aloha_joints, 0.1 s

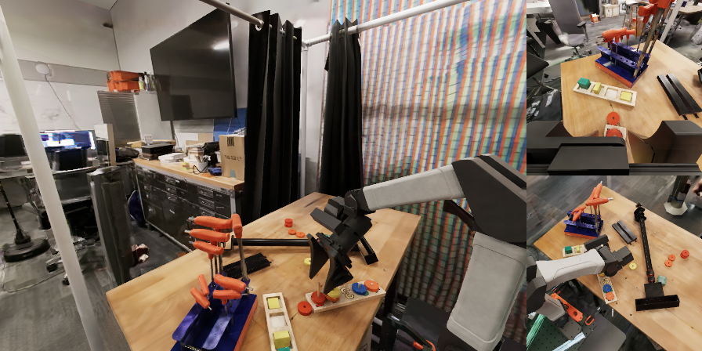R joints -16 87 60 -56 -54 -81, 294 29 68, 30 75 -59, 93 -37 -1, 56. Camera 62 454 470, 69 -68 -24, -71 -71 -2
[-0.285, 1.526, 1.054, -0.971, -0.935, -1.408, 0.76]

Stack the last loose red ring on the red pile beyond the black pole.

[-0.280, 1.522, 1.048, -0.962, -0.934, -1.404, 0.76]
